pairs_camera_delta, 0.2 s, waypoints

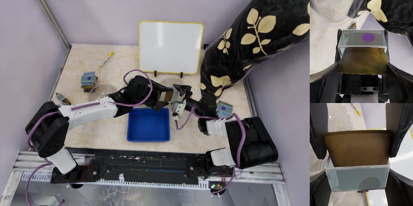R 85 -46 845, -85 -42 33, 23 -85 -48, 74. L 55 -32 806, 68 -21 70, 22 -86 -47, 68. Camera 864, 0 -49 -87

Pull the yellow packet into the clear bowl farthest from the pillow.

R: position x=+9 y=-1 z=+9 rotation rx=-0.6 ry=+2.4 rz=+1.5 grip=-40 | L: position x=-17 y=+6 z=-17 rotation rx=-0.1 ry=+0.4 rz=+0.1 grip=-2
